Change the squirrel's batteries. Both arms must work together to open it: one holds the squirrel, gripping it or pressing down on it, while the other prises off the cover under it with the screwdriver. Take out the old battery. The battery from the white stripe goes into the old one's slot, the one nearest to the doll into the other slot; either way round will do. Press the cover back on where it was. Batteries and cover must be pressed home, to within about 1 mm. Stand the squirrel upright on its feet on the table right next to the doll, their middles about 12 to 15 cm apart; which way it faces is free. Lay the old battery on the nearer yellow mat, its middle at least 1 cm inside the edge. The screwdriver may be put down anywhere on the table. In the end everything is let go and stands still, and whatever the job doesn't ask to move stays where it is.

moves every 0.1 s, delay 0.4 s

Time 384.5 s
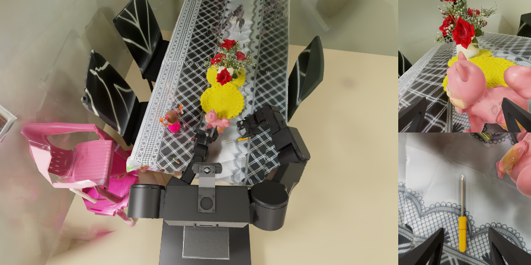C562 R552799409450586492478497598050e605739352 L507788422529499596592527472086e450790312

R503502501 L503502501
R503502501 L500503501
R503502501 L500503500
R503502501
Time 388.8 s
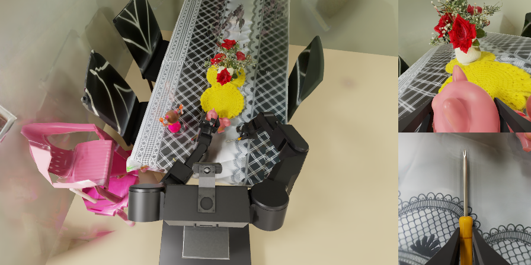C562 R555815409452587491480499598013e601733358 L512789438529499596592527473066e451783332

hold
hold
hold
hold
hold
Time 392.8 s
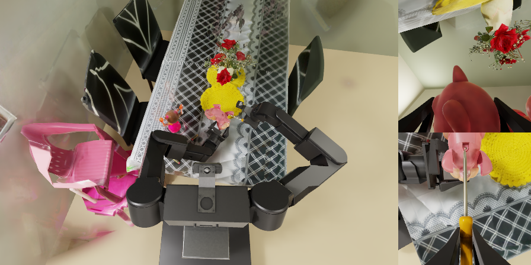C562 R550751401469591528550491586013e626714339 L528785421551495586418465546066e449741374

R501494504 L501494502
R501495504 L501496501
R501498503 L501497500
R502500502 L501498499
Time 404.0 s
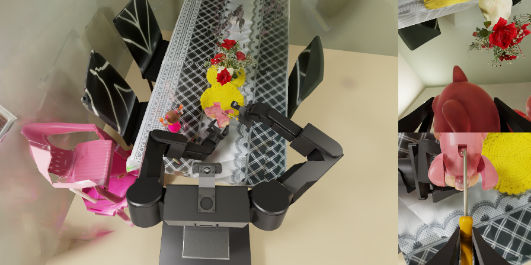C562 R545758407470590531550488586013e622713344 L528782423551493586419464545066e448740374

R496505500
R495504501
R495504501
R496503501
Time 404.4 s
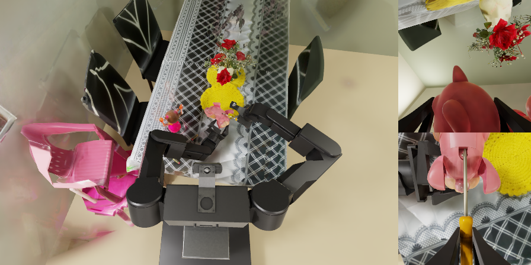C562 R544759407469590531550488586013e622713345 L527783423551494586419464545066e448740374

R496502501
R497502501 L502499499
R498503500
R499503499 L502499499
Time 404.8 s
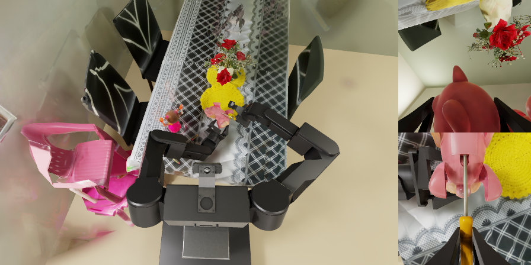C562 R542760408469590530550488586013e620714347 L527783423551494586419464545066e448740374

R499502499 L502499499
R499502499 L502499499
R499502499 L502499500
R500502499 L502499500
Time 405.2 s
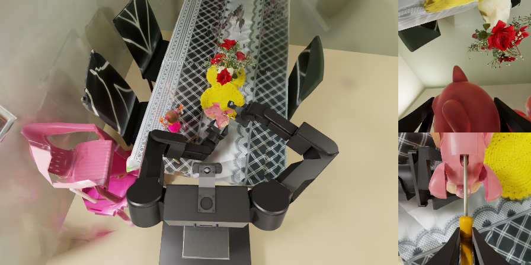C562 R542760409469590530550489586013e620714347 L527783423550494586418464545066e447740374

L502499499
R500497499499500500490 L502499499
R500493499 L502499499
R500491499
R499488499
R499486499
R498483499
R498485499 L498501501
R497487500 L497501502
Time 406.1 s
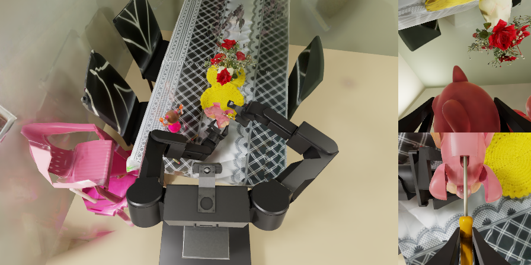C562 R542759408470591529550489586013e619714348 L527783423551494586419464545066e448740374

R497489500e502492499 L497502502
R497489500e502492499 L497502501
R498488500502498502490 L498502501
R498490499 L499502500
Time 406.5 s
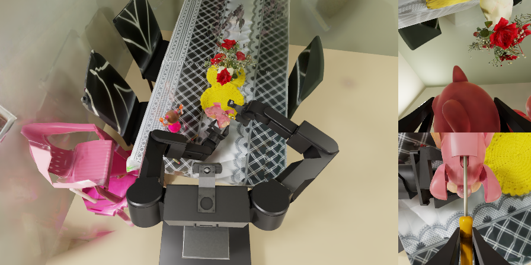C562 R542758408471592527550490586013e619713348 L528783422551493586419464546066e448740374

R498490499
R498492499
R498494500
R499498499
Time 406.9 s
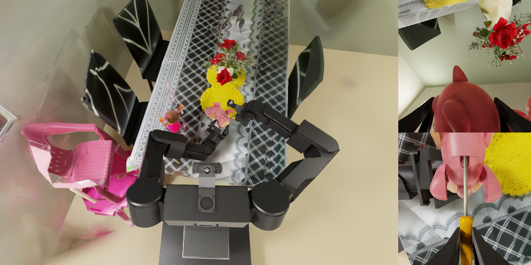C562 R542758408471592527550490586013e619711348 L528782423551493586418464545066e448740374

R502503499
R502504499
R502503499
R502503499
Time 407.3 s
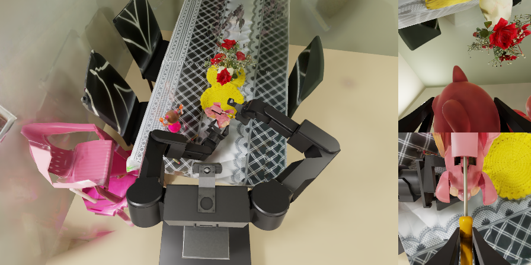C562 R541755408469590529550489586014e620711348 L528782423551493586418464545066e448740374

R502503500
R501502500
R502501500
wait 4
R500502501499501499490
R500504501498501497490
R499505501498500497490
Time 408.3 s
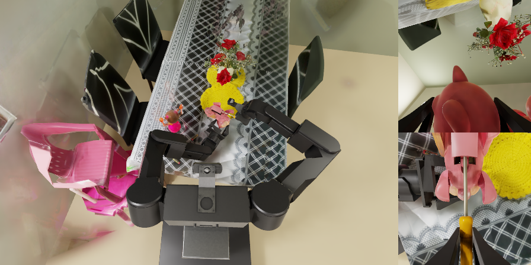C562 R542755408469591529550489586014e620710348 L528782423551493586418464545066e448740374

R497506501498500497490
R497504503
R497502503e496493505
R502500502e500491501
R506498500
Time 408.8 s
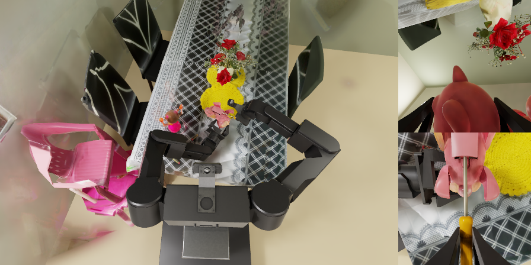C562 R542756407472592527550490586014e620710348 L528782423551493586418464545066e448740374

R510498497
R512496495
R513491492
R512485490
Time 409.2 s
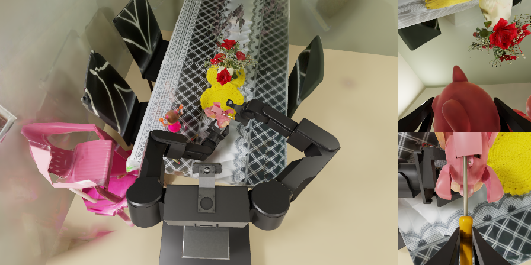C562 R542757407473593526549490586014e619709349 L528782423551493586418464545066e448740374

R507487493
R501492498e503491497
R496495499e499493501
R498497499
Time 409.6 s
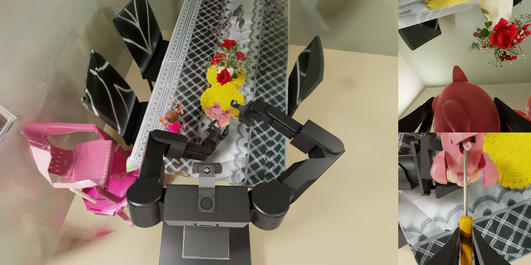C562 R547756405474593525551491586014e622707346 L528783423551493586419464546066e448740374

R498500498
R499500498
R499500498
hold
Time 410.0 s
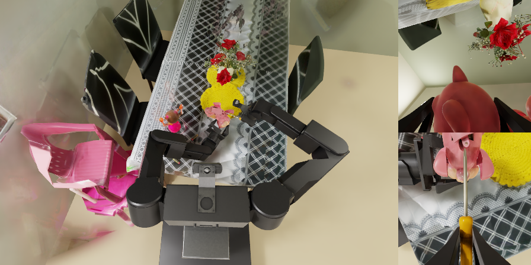C562 R548753404473593526550490586014e624705344 L528783423551493586419464546066e448740374

hold
hold
hold
hold
hold
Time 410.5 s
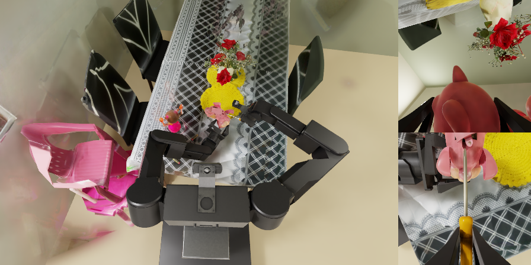C562 R548753404474593526550490586014e624705344 L528783423551493586419464545066e448740374

R500495500
R500490500
R515491494500499502490
R530496487500499504490
R546520484499501506490
R545539482499500508490
R538562486496501507490
R532568495496502506490
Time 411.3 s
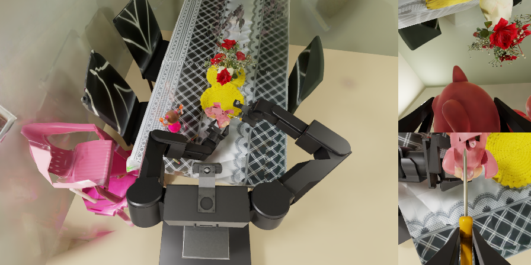C562 R551751402471592525548491587014e626704341 L528783423551493586419464545066e448740374

R523573503496502504490
R517576505496503501490
R510575508497503499490
R503574506497501499490e484540515
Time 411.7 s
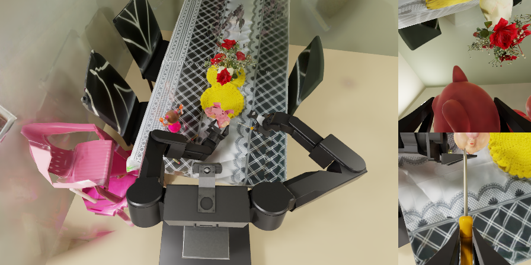C562 R564764395459587525545496589013e633706327 L528783423551493586419464545066e448740374

R503563504497501499490e485537512
R504553505498503500490
R506534508
R505526506
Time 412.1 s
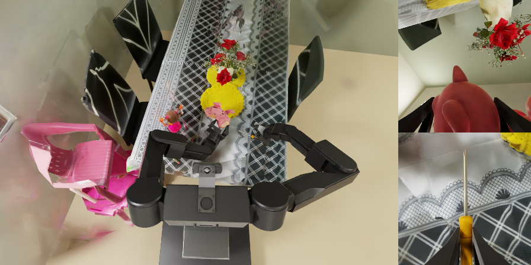C562 R568791396456587524546498589013e631715329 L528783423551493586419464545066e448740374

R504522501
R503520499
R502516500
R502514499
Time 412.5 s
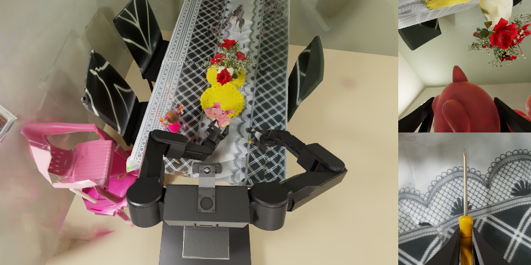C562 R568807398456586524546499589013e627725333 L528783423551493586419464545066e448740374

R502512499
R502510498
R502509498499501499518
R501509498499501499518
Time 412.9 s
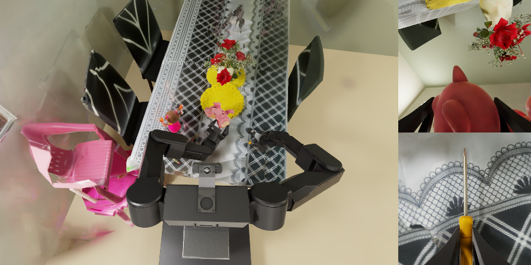C562 R569811398456586525547499588013e626727334 L528783423551493586419464545066e448740374

R501508498498500499516
R501508498
R501506500
R501504499
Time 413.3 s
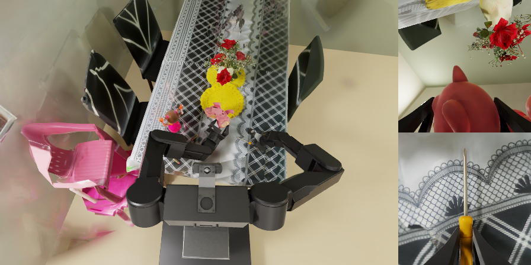C562 R569811398456586524547499588021e626727334 L528783423551493586419464545066e448740374

R501502499
hold
hold
hold
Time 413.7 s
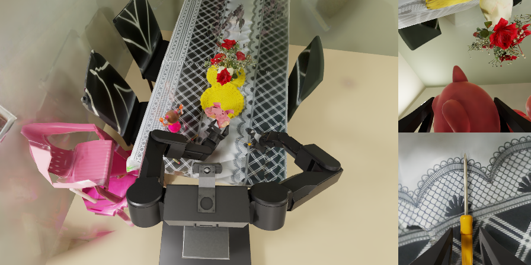C562 R569813398456587524547500588030e625728334 L528783423551493586419464545066e448740374

hold
R500488500
R500476500
R492457503501500500500
R487443507502500498500
R475432511503499497500
R468429510502498496500
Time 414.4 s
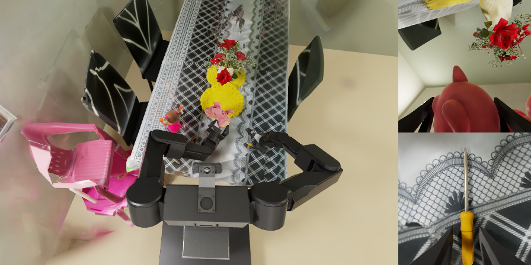C562 R570813397458588522547501588030e625727334 L528783423551493586419464545066e448740374

R464429510502498494506
R462430511502498493506e490489518
R454432510501497494507e483491526
R453434511502497494500
